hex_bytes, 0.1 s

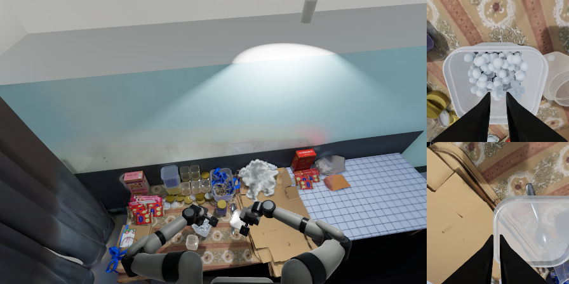R 163 1146 464, 0 100 -2, -89 1 45, 7. L -108 1181 488, 0 100 0, -45 0 -89, 20. Camera 1283, -2 73 68, 100 3 0

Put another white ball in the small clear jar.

800800800800800800FFF7F98017F8800800800C7D
